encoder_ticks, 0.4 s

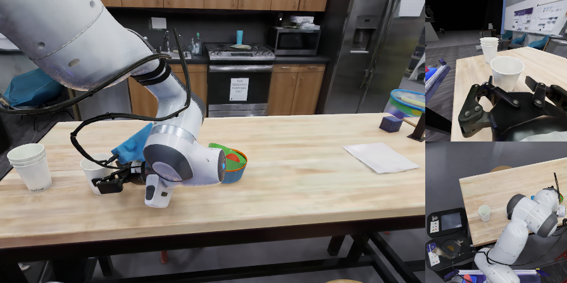R joints -48 25 4 -122 54 91 28, 444 -125 50, 22 93 -31, 97 -23 -2, 88. Camera -65 -459 459, 87 8 -49, 11 -99 2
1507,2328,2094,664,2668,3082,2367,88

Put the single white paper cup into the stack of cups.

1527,2281,2104,597,2689,3140,2341,86
